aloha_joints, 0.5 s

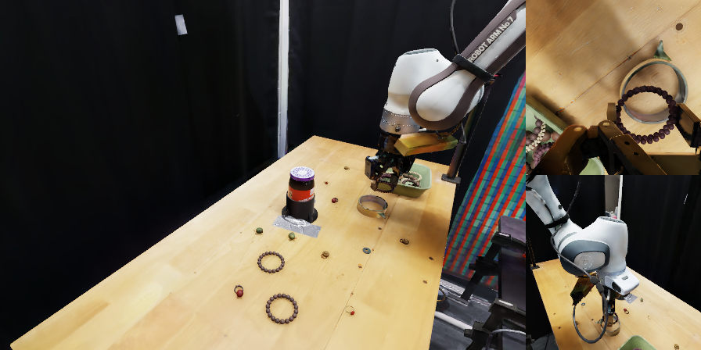R joints -2 13 -3 -138 1 153 29, 497 -51 82, 1 -2 -100, 59 81 -1, 59. Camera 357 658 484, 55 -67 -50, -78 -63 -1
[-0.041, 0.227, -0.051, -2.410, 0.022, 2.672, 0.500, 0.68]

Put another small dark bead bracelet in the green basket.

[-0.153, 0.249, -0.082, -2.321, 0.072, 2.586, 0.309, 0.22]
